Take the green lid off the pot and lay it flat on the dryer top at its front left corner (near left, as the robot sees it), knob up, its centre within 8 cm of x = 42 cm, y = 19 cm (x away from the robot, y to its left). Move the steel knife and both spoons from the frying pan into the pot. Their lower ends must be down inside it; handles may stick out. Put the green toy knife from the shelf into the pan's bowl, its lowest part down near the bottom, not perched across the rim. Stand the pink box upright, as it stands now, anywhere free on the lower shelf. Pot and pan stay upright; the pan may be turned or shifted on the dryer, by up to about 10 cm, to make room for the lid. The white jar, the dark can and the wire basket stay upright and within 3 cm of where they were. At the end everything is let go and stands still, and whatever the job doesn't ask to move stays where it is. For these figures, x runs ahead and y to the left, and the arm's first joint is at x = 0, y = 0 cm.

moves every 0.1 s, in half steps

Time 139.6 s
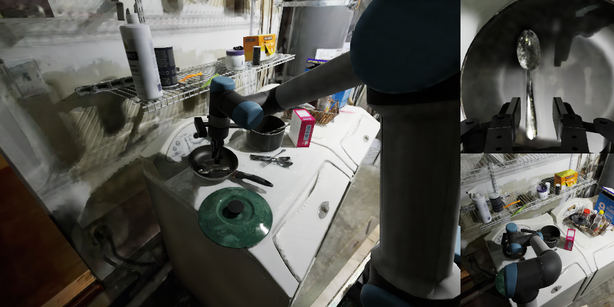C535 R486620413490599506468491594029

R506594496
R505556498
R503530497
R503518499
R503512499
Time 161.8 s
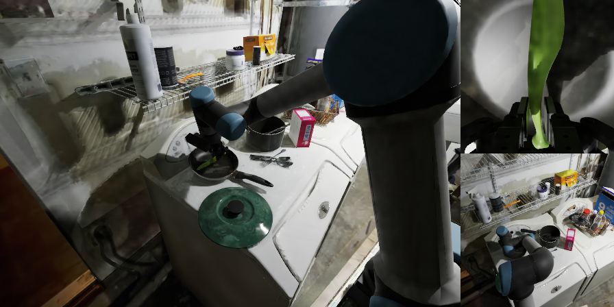C535 R486621422511595528419492559013

R502516494
R501512496
R501510496
R501506498
hold
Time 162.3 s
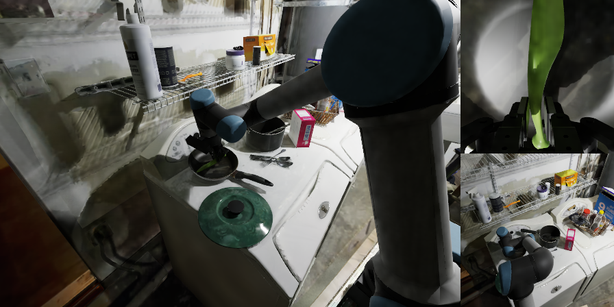C535 R487623421511595528420493559013

hold
hold
hold
R500498500500500500521
R500498500500500500521
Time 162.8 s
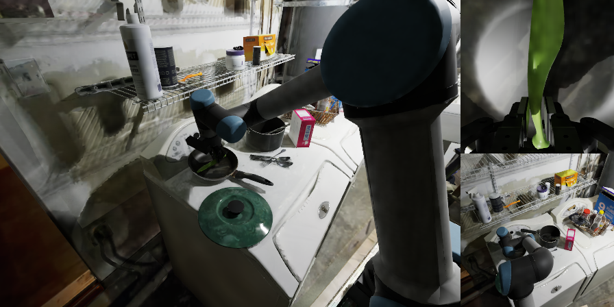C535 R487623421511596527419493559013

R500498500500500500521
R499498502500500500521
R499498502500500500513
hold
hold
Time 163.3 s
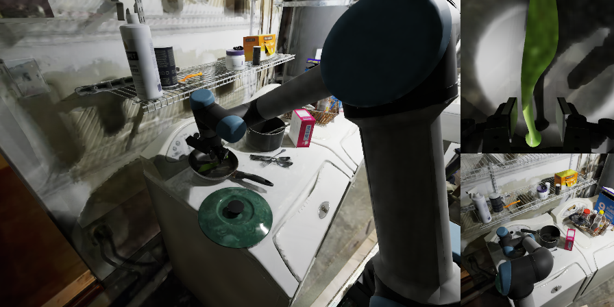C535 R487623421512596527419493559034

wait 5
R501488498
R503476499
R503464499
R503454499
R503458499
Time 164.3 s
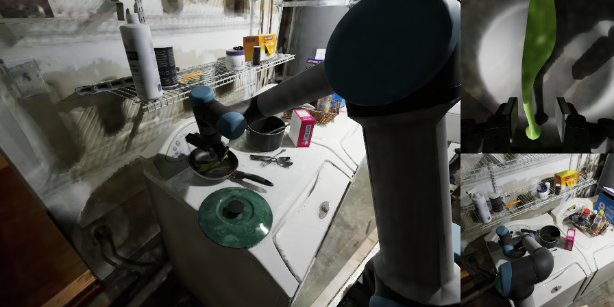C535 R487620421512596527419493559033

R500456500503512508513
R500454500506526517513
R499452502510536525526
R497450501510544530526
R497450501511548534528
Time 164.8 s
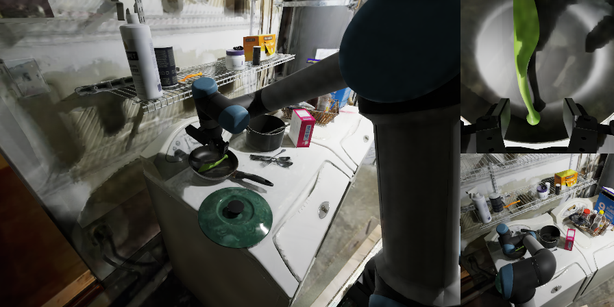C535 R486614421507596529429485568052

R497450501511550534526
R500450500512552537528
R500450500512552537525
R500462500509540527515
R500474500506528519513
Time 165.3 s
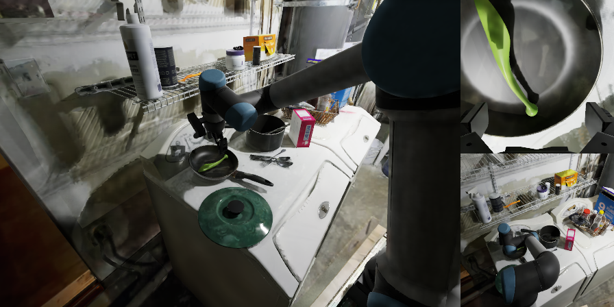C535 R486607421499594533452470582083

R501484498505516510500
R503490499502508505500
R503494499
R503496499
hold
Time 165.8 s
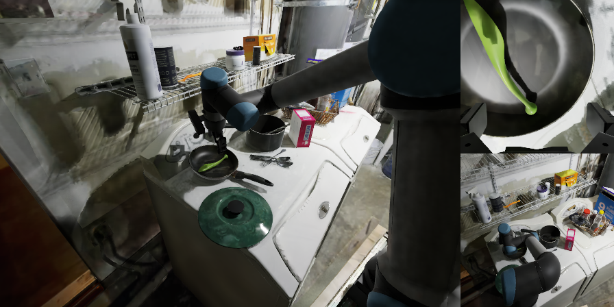C535 R486606421497594534457468584085

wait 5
R506500507499504502500
R523500524502514507500
R548498548504530517500
R582494578506550528500
R618490605510572540500
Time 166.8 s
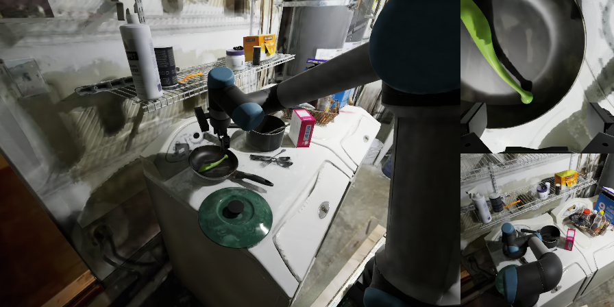C535 R491605426496593537469464588085

R657486626513590550500
R693482640516606560500
R724476643519616567500
R682480608516592553500
R699474601518596558500
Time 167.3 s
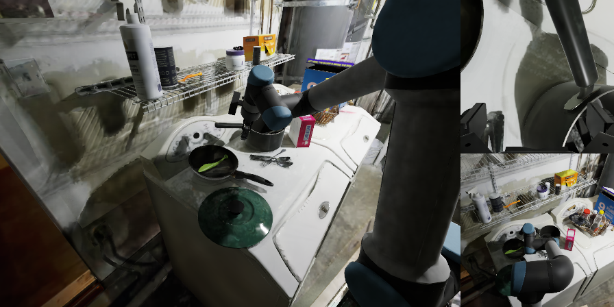C535 R519602446491587548527456586085

R716470591521600562500
R743464586525608569500
R696470564522586555500
R706468550523588558500
R707464536525586557500
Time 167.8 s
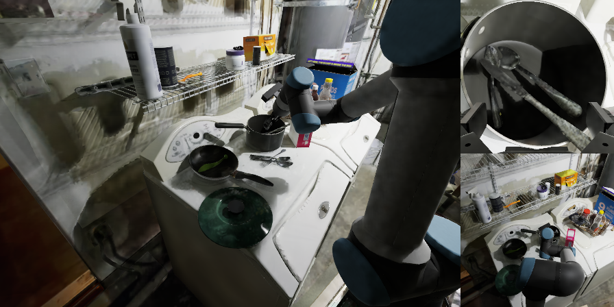C535 R550598458493578562576464555085

R715462526528588560500
R713460515530584561500
R693462505529576554500
R660468497525562546500
R618476494519546533500
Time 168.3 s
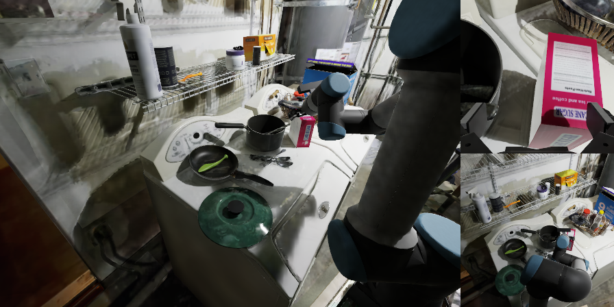C535 R580592460500567574598485514085

R575484494513530522500
R543490495508516514500
R520496497503508508500
R507498498
hold
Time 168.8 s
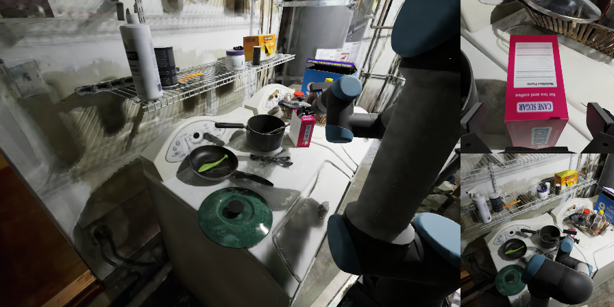C535 R588591460503564577600492504085

hold
hold
hold
R500520523502498501500
R499556564507494505500
R500578584508492507500
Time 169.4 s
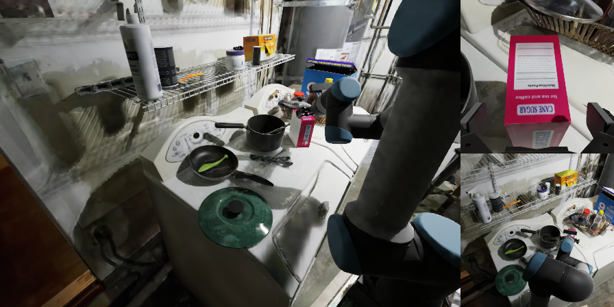C535 R588593462501563577600493504085

R501570575509492505500
R501552554505494504500
R501530530
R501516515
R501508509
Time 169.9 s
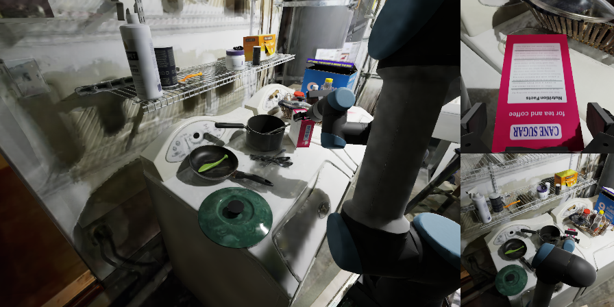C535 R588600469498561579600495507085

R500504506
R500502504
hold
hold
hold
hold
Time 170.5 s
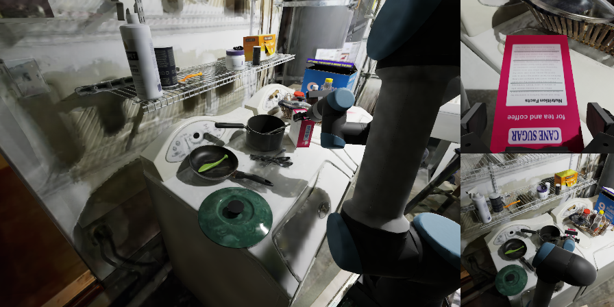C535 R588600470498561579600495507085

R501500498500500500460
R501500498500500500460
R501500498500500500460
hold
R501500498500500500460
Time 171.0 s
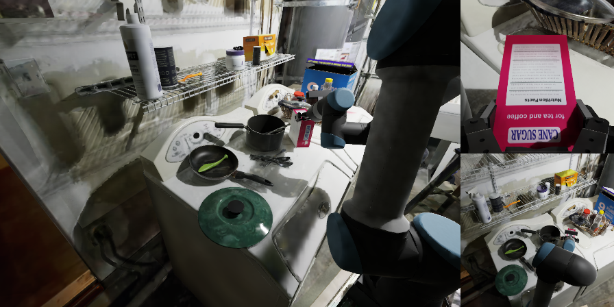C535 R588600470498561579600495507058

R501500498500500500460
R501502498500500500460
R501502498500500500460
R501502498500500500460
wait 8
R499486504
R500446511
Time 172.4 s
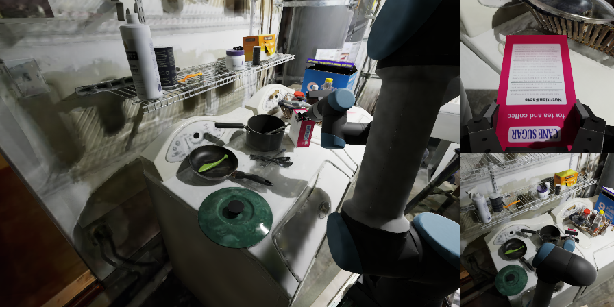C535 R588600470498561579600495507056

R501390515
R501328515
R500286506
R498276495
R498306489
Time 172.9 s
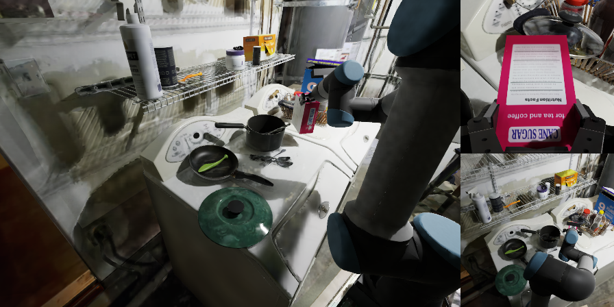C535 R588581472498562579600495507056

R496360488
R497410490
R498448495
R498470499
R499482502
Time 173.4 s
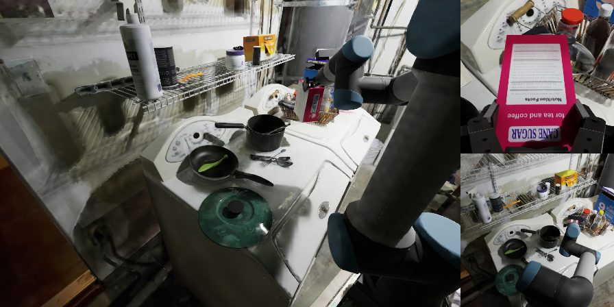C535 R588565470498562579600495507056

R499486502
R499490502
R499492502
R499496502
hold
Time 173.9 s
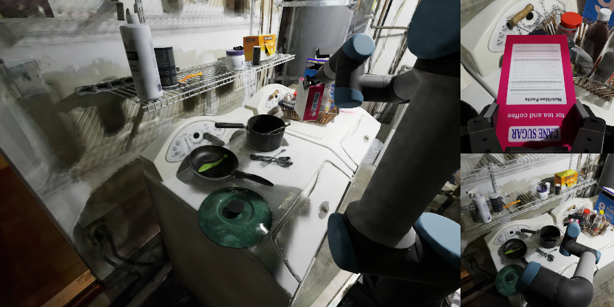C535 R588563470498561579600495507056

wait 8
R490496505
R460474521499492502490
R413442544497480501490
R356402563497468503490
R299366573495456502490
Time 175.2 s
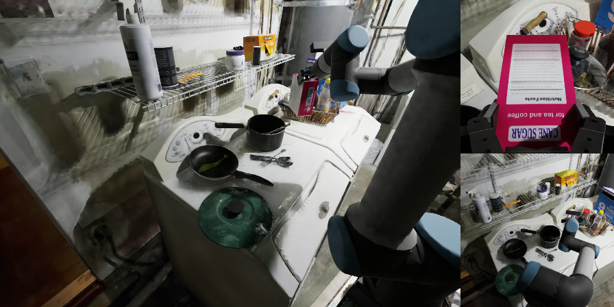C535 R579557475492562578599495514056

R328384559497462501490
R291362549497456503490
R263344532497452503490
R306374520497460501490
R279358501495456502490
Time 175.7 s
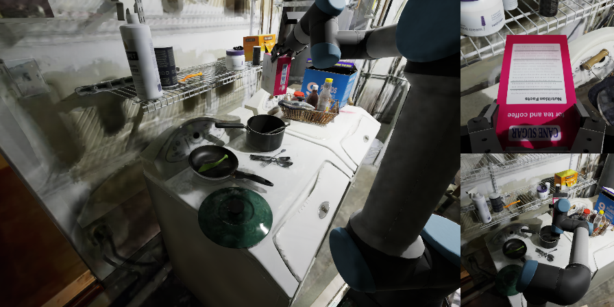C535 R548537482474563573593497536056

R272352482496454500490
R317382480496464500490
R316380466497464501490
R336392459497468501490
R365412461497472501490
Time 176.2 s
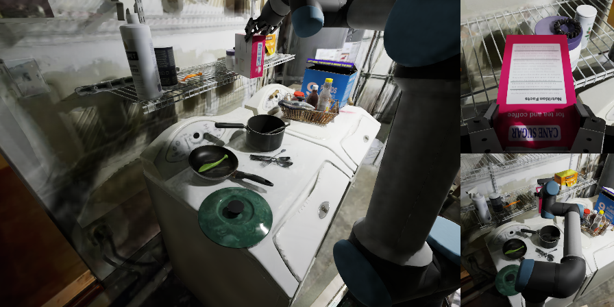C535 R519518479460564566585498553056

R404436470497480501490
R441460480497488501490
R470478489500494500490
R485490494
R493494497
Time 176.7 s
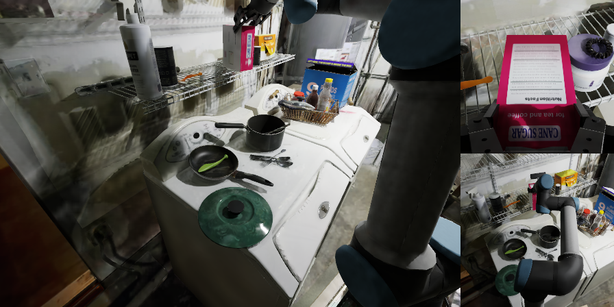C535 R510512476456564563581499558056

R496498499
hold
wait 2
R491504518500498500490
R461514558497494501490
R425534608497488501490
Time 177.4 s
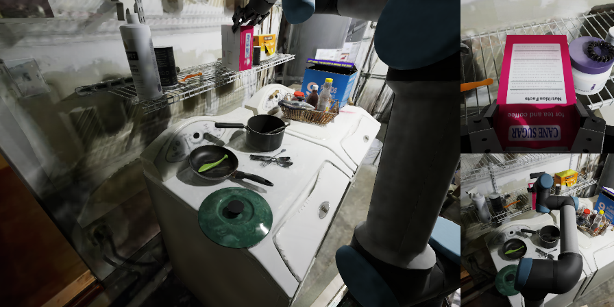C535 R508512478455564562580499559056

R390558649497484501490
R374576662497482501490
R387576639499484502490
R418560597499488502490
R448540557500492500490
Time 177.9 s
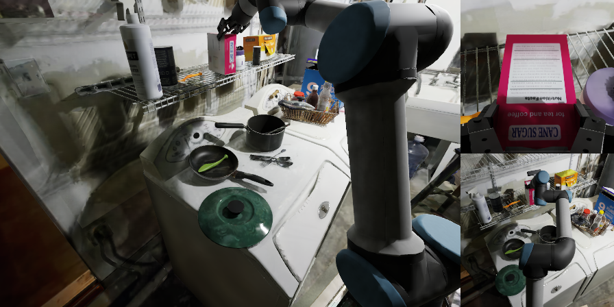C535 R492521499450564558576500565056

R472524530
R486512514
R493506506
R497504503
hold
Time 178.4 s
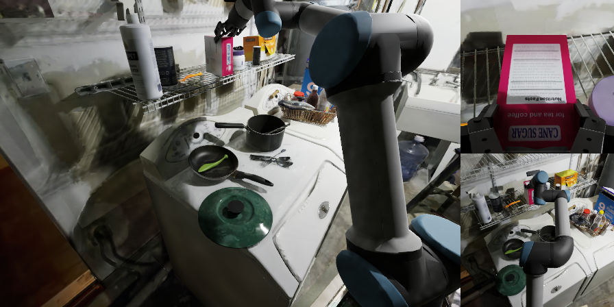C535 R490523502449564557575500567056

hold
hold
hold
R503498499500500500529
R503500499500500500529
R503500499500500500529
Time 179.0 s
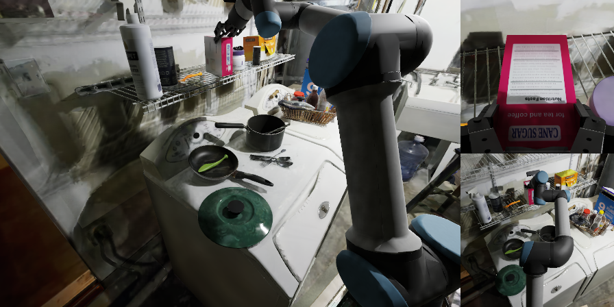C535 R490524502449564557574500567058

R503498499500500500529
R503498499500500500525
R502496501500500500511
hold
hold
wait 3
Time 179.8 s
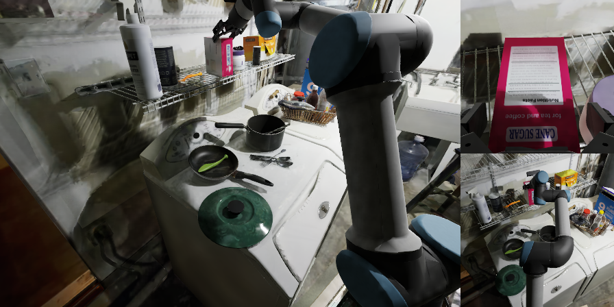C535 R490524502449565557574500567084

hold
hold
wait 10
R518478481
R557428440
R594382394
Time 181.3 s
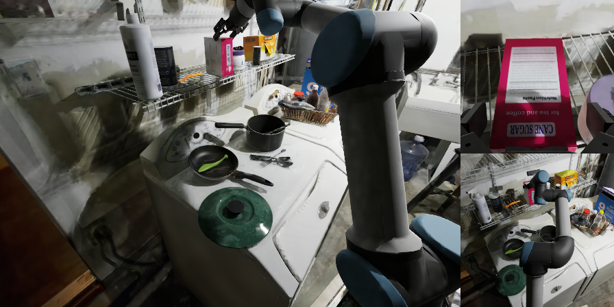C535 R492521500449565557574500567084

R603370381
R583394401
R556430431
R533460459
R517480479
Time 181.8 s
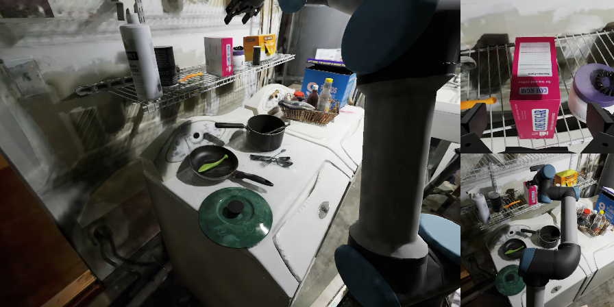C535 R503507487449565557574500567084

R509490488
R505494493
R502496494
hold
hold
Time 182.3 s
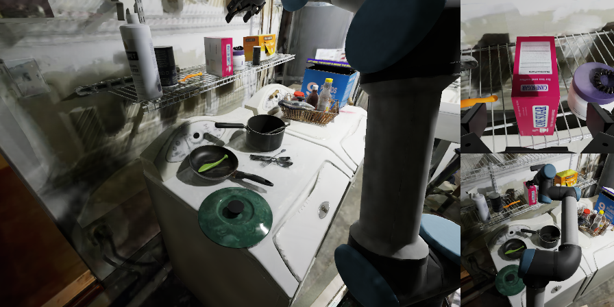C535 R504506486449565557574500567084

hold
hold
hold
hold
hold
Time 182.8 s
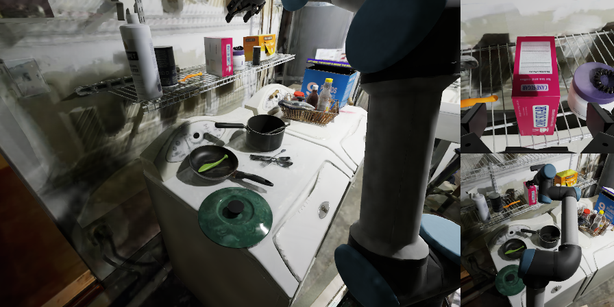C535 R504506486449565557574500567084

hold
hold
hold
hold
hold
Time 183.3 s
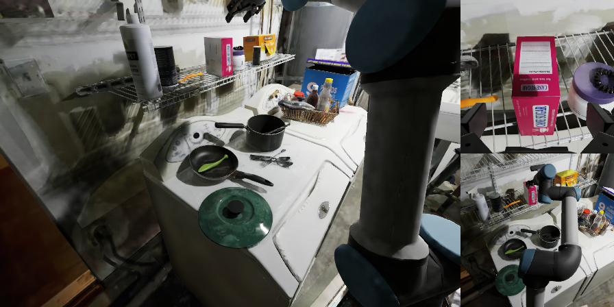C535 R504506486449565557574500567084

hold
hold
hold
hold
hold
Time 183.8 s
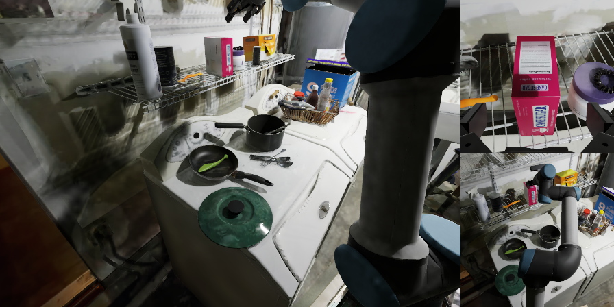C535 R504506486449565557574500567084

done
